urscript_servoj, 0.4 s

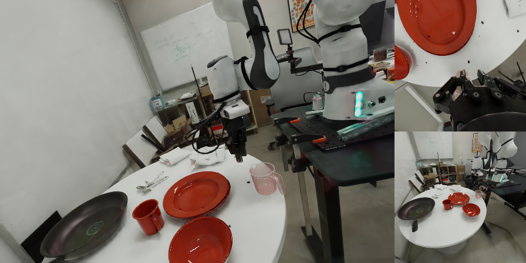R joints -15 22 11 -154 -43 175 -114, 378 46 119, 1 2 -100, -45 -89 -2, 40. Camera 381 672 455, 18 -94 -30, -95 -9 -31
servoj([-0.2559, 0.3905, 0.1976, -2.6793, -0.7540, 3.0502, -1.9927])
rq_move(140)

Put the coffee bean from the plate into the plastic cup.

servoj([-0.1019, 0.5822, 0.0135, -2.5491, -0.9240, 3.1291, -1.9563])
rq_move(137)
